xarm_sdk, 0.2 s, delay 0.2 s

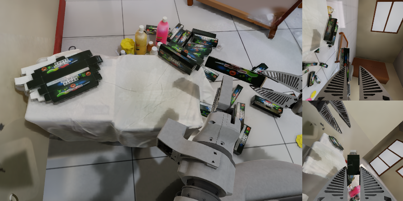R 550 28 484, 60 79 -13, 62 -36 70, 36. L 503 175 549, 84 -50 -21, 25 1 97, 34. Camera 318 392 908, 42 -10 -90, -12 -99 6
right.set_servo_cartesian([549.9, 27.8, 484.3, 100.9, -44.7, 135.0])
right.set_gripper_position(254)
left.set_servo_cartesian([503.3, 175.5, 549.0, 102.3, 7.7, 60.8])
left.set_gripper_position(242)

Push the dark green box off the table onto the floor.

right.set_servo_cartesian([520.1, -104.7, 431.5, 110.0, -55.8, 114.1])
right.set_gripper_position(179)
left.set_servo_cartesian([499.1, 175.4, 549.0, 102.3, 7.8, 60.8])
left.set_gripper_position(283)
